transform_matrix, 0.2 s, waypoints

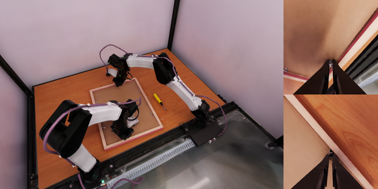R 484 3 26, 24 23 -94, 69 -72 0, 7. L 114 108 25, 0 1 -100, -92 -39 0, 7. Camera -250 178 782, 59 -29 -76, -44 -90 0
right matrix: 0.681 0.692 0.240 0.484 0.651 -0.722 0.234 0.003 0.335 -0.003 -0.942 0.026; gripper: 0.007
left matrix: 0.394 -0.919 0.000 0.114 -0.919 -0.394 0.005 0.108 -0.005 -0.002 -1.000 0.025; gripper: 0.007

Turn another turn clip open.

right matrix: 0.471 0.867 0.164 0.484 0.816 -0.499 0.293 0.004 0.336 -0.004 -0.942 0.028; gripper: 0.000
left matrix: 0.376 -0.927 -0.003 0.112 -0.926 -0.376 0.024 0.112 -0.023 -0.006 -1.000 0.022; gripper: 0.000
